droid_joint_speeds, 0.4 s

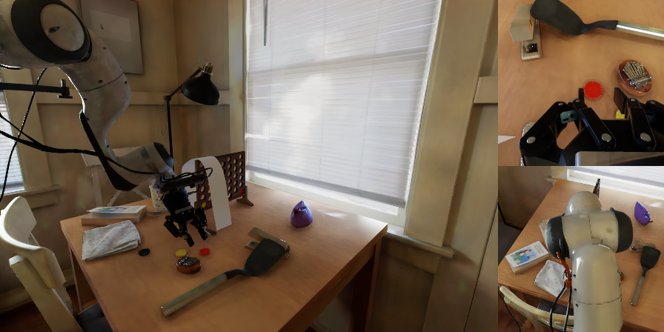R joints 26 40 -2 -107 -49 118 -36, 558 81 37, 6 -73 -68, -100 -9 1, 48. Camera 184 -509 429, 69 69 -23, 70 -71 0

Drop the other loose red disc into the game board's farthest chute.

[0.05, 0.09, -0.02, 0.08, -0.02, -0.08, 0.06, 0.46]
